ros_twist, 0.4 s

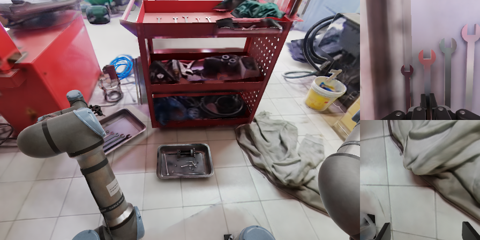R 223 -717 271, 0 38 -93, 0 -93 -38, 88. L 671 519 38, 0 -1 -100, -76 -65 0, 8. Camera -106 -15 959, 69 -3 -73, -3 -100 1

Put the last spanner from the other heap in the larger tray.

right_twist: {linear: {x: 0.000, y: 0.000, z: 0.000}, angular: {x: 0.00, y: 0.00, z: 0.00}}
right_gripper: {position: 0.088}
left_twist: {linear: {x: -0.001, y: 0.000, z: -0.018}, angular: {x: 0.00, y: 0.00, z: 0.00}}
left_gripper: {position: 0.000}
